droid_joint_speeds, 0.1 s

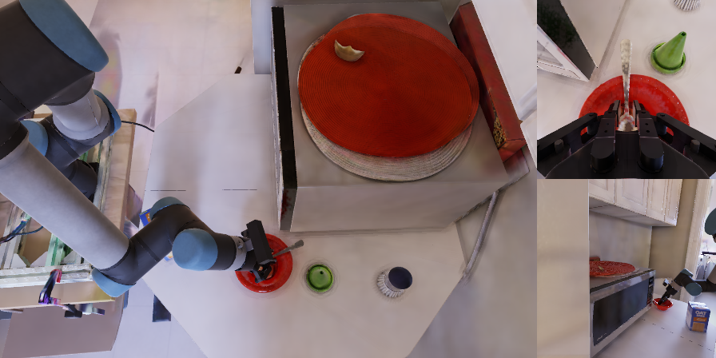R joints -229 -61 125 -170 -62 -58, 537 -241 51, 52 12 -85, 23 -97 0, 19. Camera 515 -454 925, 4 44 -90, 100 -8 1

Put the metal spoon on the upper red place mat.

[0.02, 0.03, -0.01, -0.02, 0.00, 0.02, 0.77]
